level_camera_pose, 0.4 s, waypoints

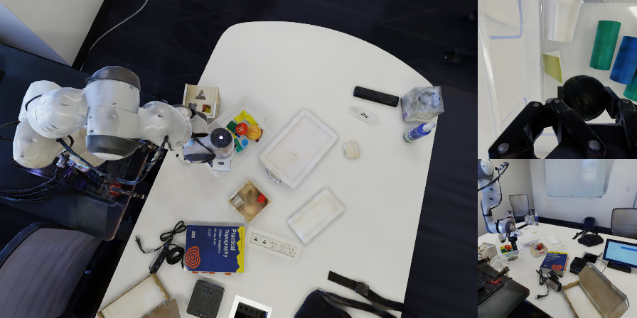R -69 1363 272, -3 100 0, 74 2 67, 49. Camera 1423, 0 98 19, 100 0 0
R483841318497600500574502567049

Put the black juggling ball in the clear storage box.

R486847319500600500575500567009
